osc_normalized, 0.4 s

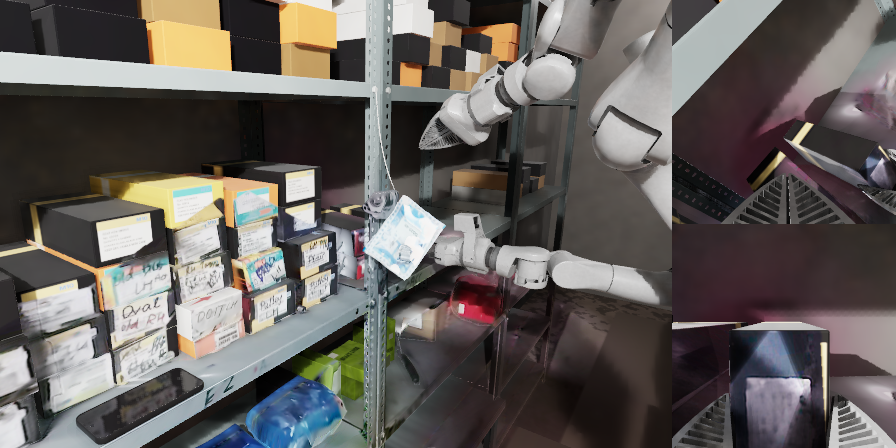R 518 -89 62, 100 -4 0, -4 -100 0, 74. L 397 47 329, 84 -35 -41, -54 -58 -61, 0. Camera -103 945 397, 62 -74 -24, -77 -64 0

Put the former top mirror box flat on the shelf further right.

[-0.116, -0.230, 0.064, -0.116, 0.004, 0.058, -0.06, 0.000, 0.000, 0.000, 0.000, 0.000, 0.000, 0.99]
